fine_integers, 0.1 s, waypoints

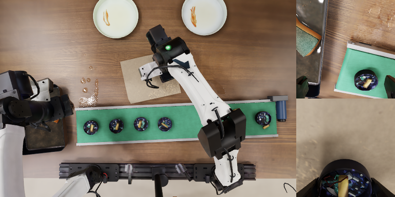R 412 -31 25, -2 -1 -100, 93 38 -2, 56. L 256 333 138, -1 0 -100, 31 -95 0, 82. Camera 288 32 749, 1 0 -100, 0 -100 0
41183,-3113,2484,-17490,-25989,358,5595,25580,33313,13773,30995,4967,-177,8195

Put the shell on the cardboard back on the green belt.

39400,-3925,8104,-19764,-24584,-381,4506,25629,33307,13679,31006,4837,-51,8290
